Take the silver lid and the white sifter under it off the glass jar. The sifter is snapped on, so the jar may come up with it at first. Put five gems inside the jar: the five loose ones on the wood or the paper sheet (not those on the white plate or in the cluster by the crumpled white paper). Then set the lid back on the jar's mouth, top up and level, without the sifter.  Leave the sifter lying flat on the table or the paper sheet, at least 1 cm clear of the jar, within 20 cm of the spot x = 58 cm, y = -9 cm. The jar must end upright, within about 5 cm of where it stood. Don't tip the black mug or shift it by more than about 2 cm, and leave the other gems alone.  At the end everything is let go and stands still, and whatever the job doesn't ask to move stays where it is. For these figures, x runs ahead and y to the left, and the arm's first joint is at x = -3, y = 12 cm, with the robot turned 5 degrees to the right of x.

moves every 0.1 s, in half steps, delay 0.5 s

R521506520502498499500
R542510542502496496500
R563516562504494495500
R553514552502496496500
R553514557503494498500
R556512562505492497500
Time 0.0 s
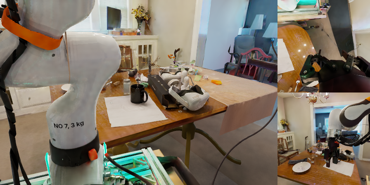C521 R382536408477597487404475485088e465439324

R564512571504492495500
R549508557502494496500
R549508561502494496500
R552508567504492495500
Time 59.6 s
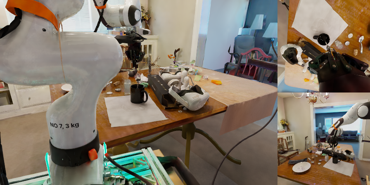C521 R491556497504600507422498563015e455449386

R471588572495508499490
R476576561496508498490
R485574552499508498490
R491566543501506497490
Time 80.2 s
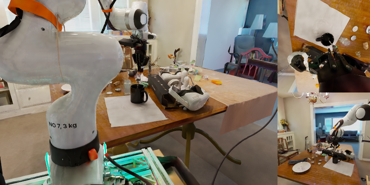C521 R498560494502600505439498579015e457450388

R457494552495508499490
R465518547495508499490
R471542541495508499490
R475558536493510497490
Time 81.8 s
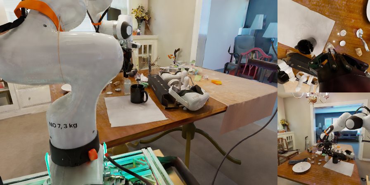C521 R477576511500600500441500581015e450465404

R510502508502506499490
R511496507502506499490
R510492508
R509492506
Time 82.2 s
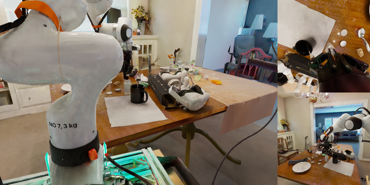C521 R477579512500600500441500581015e450466405

R509492506
R507492508
R505494504
R504496502
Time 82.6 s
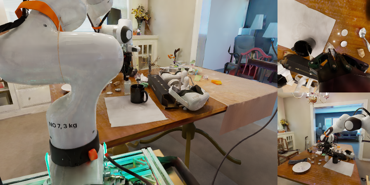C521 R477580512500600500442500581015e450467406

hold
hold
hold
hold
R501500497499498498522
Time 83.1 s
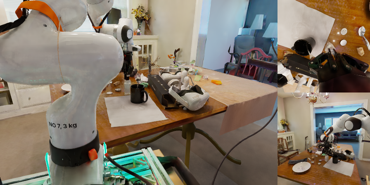C521 R478579513500600501443499582015e451467406

R501500497499498498522
R501500497499498498522
R501500497499500498513
R499500498499500498505
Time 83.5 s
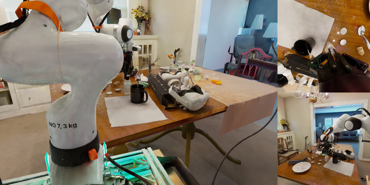C521 R478579513500600501444499583015e451467406

hold
hold
hold
hold
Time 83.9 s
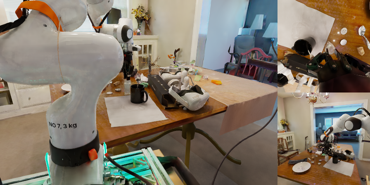C521 R478579513501600501443499582038e451467406

hold
hold
hold
R518462506496500505500
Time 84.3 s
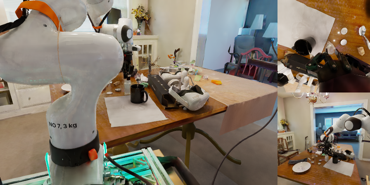C521 R478579513501600501443500582037e450467406

R532424514491502512500
R555434530487502522500
R575460543484502528500
R575498550486500532500
R568546555486498532500
R555578556487496533500
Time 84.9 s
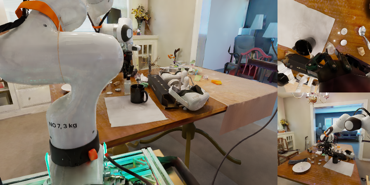C521 R479576512500600498444501583037e452468407

R539586556488496531500
R524568551494494525500
R506564552501494518500
R486550550508494514500
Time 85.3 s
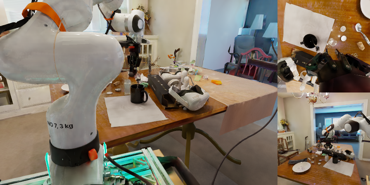C521 R491569515488599489448503585037e462476412

R472556531506494513500
R475550520505496511500
R476552510505498511500
R479548508505500511500
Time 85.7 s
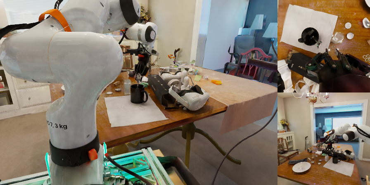C521 R497584516476595480448505585037e473495419

R479544508505500511500e504518502
R480540510506500510500
R483534510506502510500
R487528513508502509500
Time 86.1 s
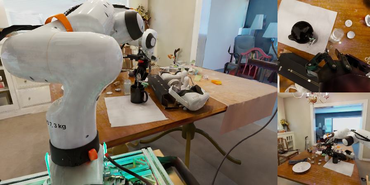C521 R494593518474594478446505584037e475506421

R488522512508502509500
R488520512508502509500
R490514511508502509500
R490514511508502509500
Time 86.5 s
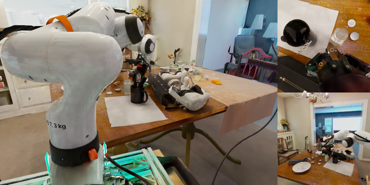C521 R492599517472593476446505584037e475509422

R490516511508502509500
R489516509510500508500
R490512511509500506500
R492508510509500506500
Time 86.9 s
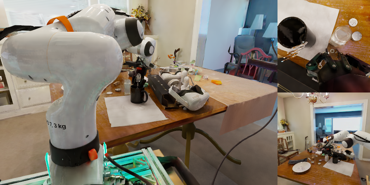C521 R491602516471593476446505584037e475510422

R492502510507500508500
R492500510507500508500
R492498510507500508500
R492498510507500508500
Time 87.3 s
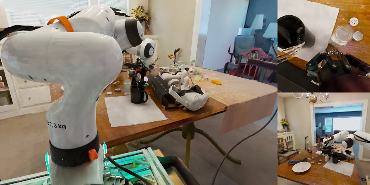C521 R490604516471593477447505585037e475511422

R494500509507498508500
R498498504505498504500
hold
hold
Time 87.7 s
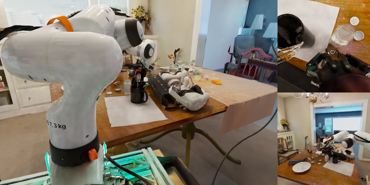C521 R490604516470593477447504585037e475511422

R499496498
R499496498
R499496498
R499496498
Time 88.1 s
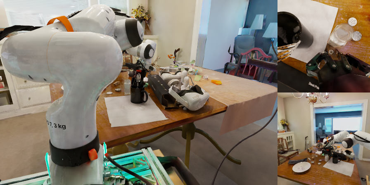C521 R489605518468593479446501584037e475510422

hold
hold
hold
hold
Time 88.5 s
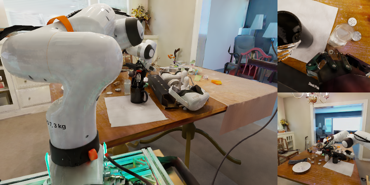C521 R489605518468593480446500584037e475510422

hold
R500502500500500500463
R500502500500500500463
R500502500500500500466
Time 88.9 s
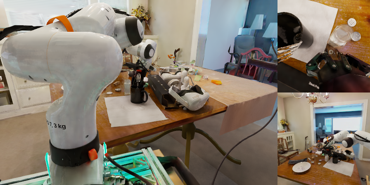C521 R489604517468592480447500585037e475509422

R500500500500500500476
R501500502500500500485
R501500502500500500486
R501500502500500500486
hold
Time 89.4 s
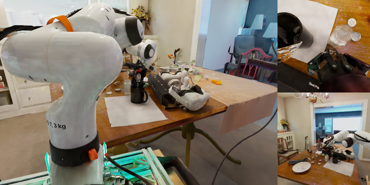C521 R489604517468592480447500585016e475509422

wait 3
R515460510502502496490
R529418517505504492490
R530376519506506487490
R524350513506508482490
R495356491506512475490
R480398475503512477490
R454410455506514471490
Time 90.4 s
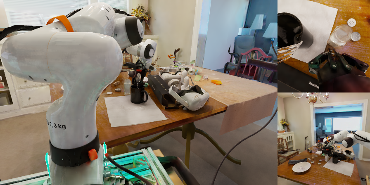C521 R490602519468593481447499585015e475507422

R440436443508518467490
R436450433510518466490
R438462428508518471490
R456490431506516480490
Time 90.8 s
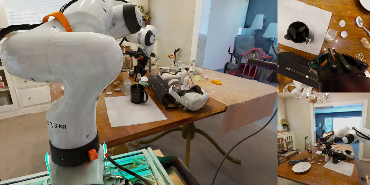C521 R492581524476596489449497586015e470494419

R476514442505512485490
R495528454503510489490
R505530466502510492490
R504524476502508492490
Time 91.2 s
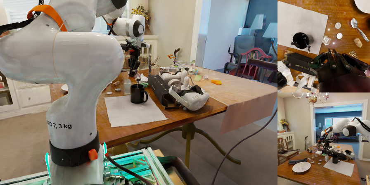C521 R483572521492600496453500588015e459477413

R504514484502508492490
R499508487502506492490
R498506489502506492490
R498506489503506493490
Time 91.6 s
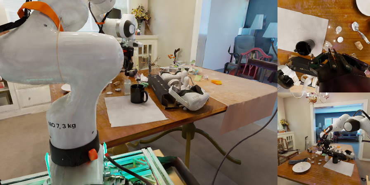C521 R478575515496600498456500590015e452469408

R501502490503506493490
R505498490501506495490
R506494491501506495490
R508490493501506495490
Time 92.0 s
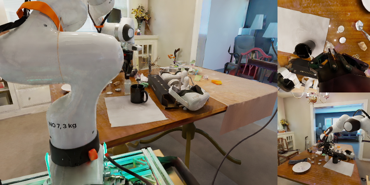C521 R478579514498600499457500590015e451468407

R508490493501506495490
R506490494501504497490
R503492493
R502494496
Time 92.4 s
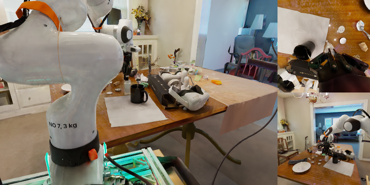C521 R477580514499600500458500591015e450468407

R502498496
hold
hold
hold
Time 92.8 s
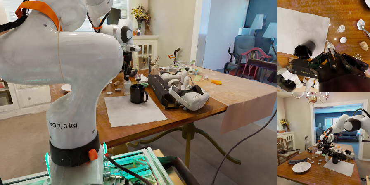C521 R478580513500600500459500591015e450468406

hold
hold
hold
R499500503500500500522
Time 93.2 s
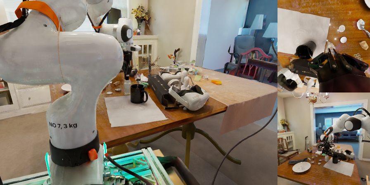C521 R478579512501600500460500591015e450467406

R499500503500500500522
R499500503500500500522
R499500503500500500514
R499500503500500500505
R502500503
hold
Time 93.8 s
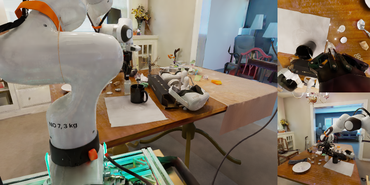C521 R478579512501600500460500591019e450467406

hold
hold
hold
hold
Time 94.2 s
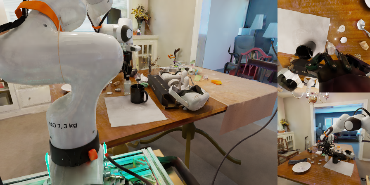C521 R478579512501600500460500591037e450467406

hold
R509456504
R516412504
R550390505498504504500
R575382504495508510500
R593414502492510514500
R601452504492510517500
R595484510493508519500
R560506515495502515500
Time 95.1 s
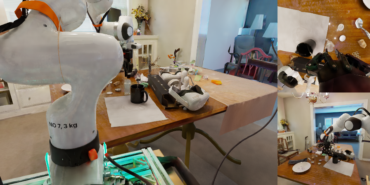C521 R481572515502600501460499592037e452466405

R553520522495500515500
R553526526494502518500
R566524528494502518500
R555520525498500515500
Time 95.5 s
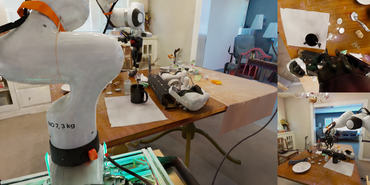C521 R495559514497600499467500594037e457465405

R552538524498500515500
R544556522498500515500
R542570523498500515500
R527588521498498513500
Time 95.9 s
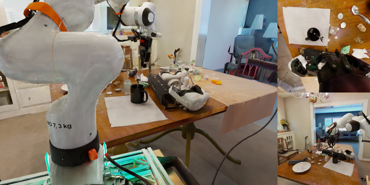C521 R507559515491600497472501596037e465471409

R509600515499496510500
R491606512500494507500
R486578516501494506500
R481576514503494505500
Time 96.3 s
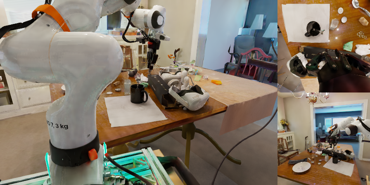C521 R516564516486599496476501597037e472479413

R479578512506494506500
R478584511506496506500
R480572505505496504500
R479572501503496505500
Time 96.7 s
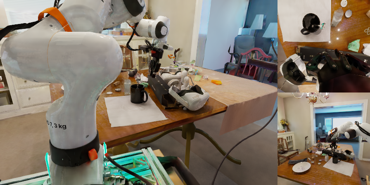C521 R519577516484599493476503597037e476487416

R481564500503496505500
R481558500503496505500
R483552499505496504500
R484546500505496504500
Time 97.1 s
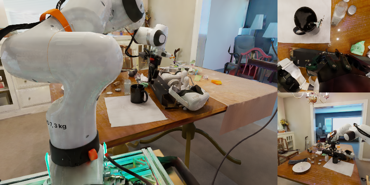C521 R517589517484598494476502597037e475492418

R484540500503496505500
R486534499504496507500
R486532499504496507500
R488524500506496506500
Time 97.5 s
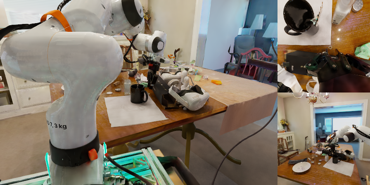C521 R515597517484599493476503597037e475495419

R488526500503496505500
R488526500503496505500
R488526500503496505500
R488522500503496505500
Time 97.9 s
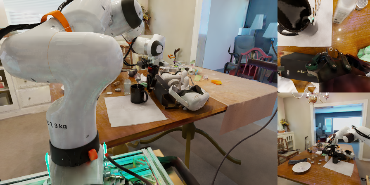C521 R514601517484599493475502597037e474496420

R489518502505498504500
R489514502505498504500
R491512501503498505500
R490512499503496505500
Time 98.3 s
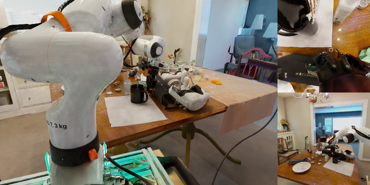C521 R514603516484598493475502597037e474497420

R493510500503496505500
R495508499
R497504499
hold
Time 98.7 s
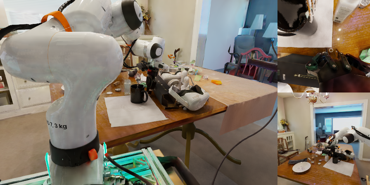C521 R514604517484599494475502597037e474497420

hold
hold
hold
R500498500500502500463
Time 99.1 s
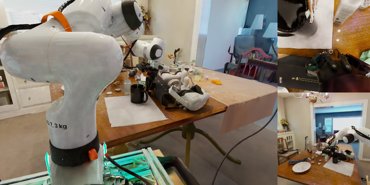C521 R512605517482598495474500596037e474497420

R500498500500502500463
R502498499500500500466
R501500497500500500475
R499500498500500500485
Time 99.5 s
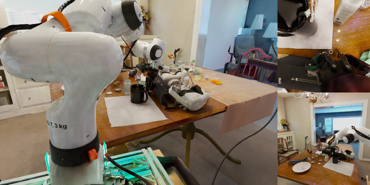C521 R512605517482598495473500596037e474497420

R499500498500500500486
R499500498500500500486
R499500498500500500486
hold
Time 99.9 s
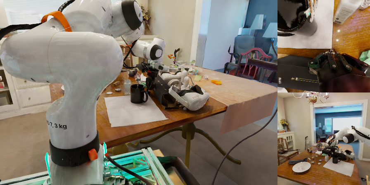C521 R513605517482598495474500596015e474497420

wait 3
R508452502499494498490
R518404503501490497490
R521358504501484495490
R521328499500480496490
R495332491500472493490
R468352486499466491490
R440396478500460488490
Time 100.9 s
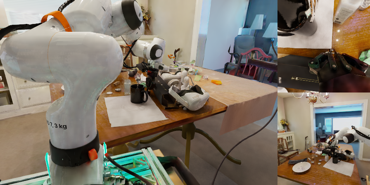C521 R513603518482598496472499596015e474495419

R419434470499458487490
R421460466499464487490
R424474467501466486490
R427478465502466487490
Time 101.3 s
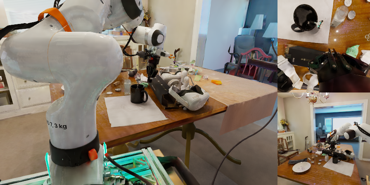C521 R514579520485599499461495592015e472485416

R430476465502466487490
R427482465503460486490
R432488469505458485490
R448490473504466488490
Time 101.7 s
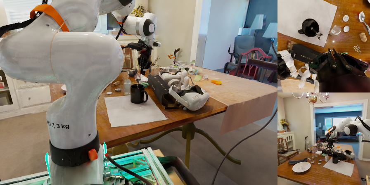C521 R500571519490599498443496582015e465475412

R468506478504476491490
R487516482503484493490
R499522487503490493490
R504522491501492495490
